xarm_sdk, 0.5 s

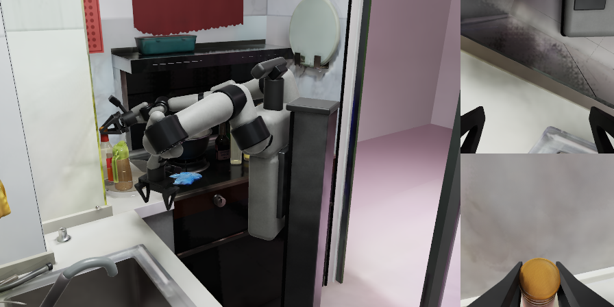R 732 15 247, 61 72 -34, 76 -65 0, 28. L 356 173 96, 4 -1 -100, -100 3 -4, 89. Base. Camera -451 1158 725, 45 -83 -34, -88 -48 0
right.set_servo_cartesian([732.3, 15.0, 247.4, -179.7, -70.3, 49.5])
right.set_gripper_position(267)
left.set_servo_cartesian([356.0, 173.2, 95.8, -177.8, -0.6, -91.7])
left.set_gripper_position(843)
base.move(0.0, 0.0, 0.0)

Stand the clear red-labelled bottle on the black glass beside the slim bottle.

right.set_servo_cartesian([731.5, 15.6, 273.6, -177.2, -68.3, 46.9])
right.set_gripper_position(0)
left.set_servo_cartesian([355.9, 173.1, 95.7, -177.9, -0.7, -91.7])
